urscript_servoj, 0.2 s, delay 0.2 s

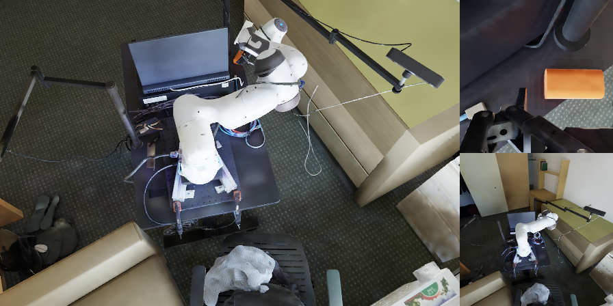R joints 95 69 54 -102 -34 143 98, 294 585 17, -40 33 -86, 57 82 4, 88. Camera 0 -645 1473, 8 44 -90, 98 -19 0
servoj([1.6564, 1.2096, 0.9374, -1.7728, -0.6016, 2.4980, 1.7189])
rq_move(0)

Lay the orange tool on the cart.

servoj([1.7060, 1.2627, 0.9117, -1.7178, -0.6011, 2.5311, 1.7313])
